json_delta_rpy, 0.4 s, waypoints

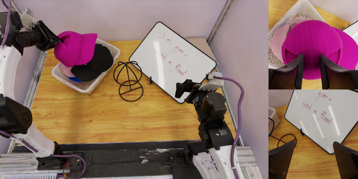R 262 -283 242, 98 3 -22, -3 -96 -27, 85. L 483 296 303, 77 -32 -55, 7 -82 57, 28. Camera -84 -48 847, 49 0 -87, -3 -100 -1

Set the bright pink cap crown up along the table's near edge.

{"right": {"position": {"x": 0.0, "y": 0.0, "z": 0.1}}, "left": {"position": {"x": -55.0, "y": 26.0, "z": -19.3}, "rotation": {"roll": 3.6, "pitch": 5.2, "yaw": 12.3}, "grip": 0.00}}
